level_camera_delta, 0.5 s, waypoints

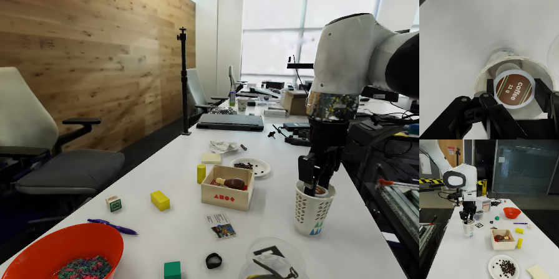R 243 272 440, 1 100 -1, -82 0 -57, 50. Camera 384, 0 33 94, 100 -1 0

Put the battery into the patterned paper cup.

R500478503500500500486
